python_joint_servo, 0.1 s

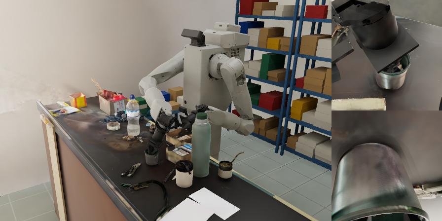R joints -73 8 93 62 35 -42 87, 601 238 64, 31 -21 -93, 83 53 16, 27. L joints -25 3 5 -141 6 47 1, 449 246 161, 94 -1 -35, 0 -100 2, 89. Camera 1366 1490 844, -53 -77 -34, -82 57 0
right.servo_j([-1.275, 0.131, 1.623, 1.084, 0.611, -0.729, 1.520])
right.gripper.move(0.027)
left.servo_j([-0.428, 0.050, 0.089, -2.458, 0.106, 0.822, 0.009])
left.gripper.move(0.089)

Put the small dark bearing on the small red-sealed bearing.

right.servo_j([-1.279, 0.129, 1.621, 1.088, 0.611, -0.730, 1.523])
right.gripper.move(0.036)
